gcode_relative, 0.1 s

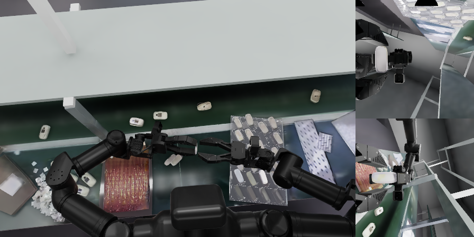R 292 -65 303, 24 97 -9, 92 -25 -28, 51. L 299 -44 301, -24 -97 10, 29 2 96, 66. Camera 77 42 1265, 35 -2 -94, -9 -100 -1

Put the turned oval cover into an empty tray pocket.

T1 G91 G1 X-0.1 Y1.8 Z0.0 A0.0 B0.0 C0.0 S52.2
T2 G91 G1 X-0.5 Y-1.8 Z0.2 A0.0 B0.0 C0.0 S61.9
